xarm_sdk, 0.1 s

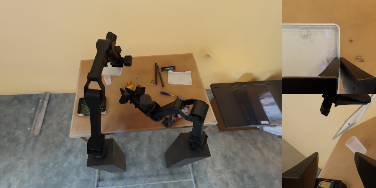R 305 116 154, 76 65 -2, 46 -56 -69, 43. L 482 131 150, 23 -27 -93, -25 -94 22, 0. Camera -156 46 886, 50 -3 -87, -8 -100 -1
right.set_servo_cartesian([304.6, 116.2, 154.4, -91.8, -46.2, -48.0])
right.set_gripper_position(422)
left.set_servo_cartesian([481.7, 131.1, 150.3, 167.0, -16.8, -10.9])
left.set_gripper_position(3)

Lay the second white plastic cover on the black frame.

right.set_gripper_position(418)
left.set_servo_cartesian([479.9, 144.7, 170.2, 160.9, -14.1, 6.7])
left.set_gripper_position(0)
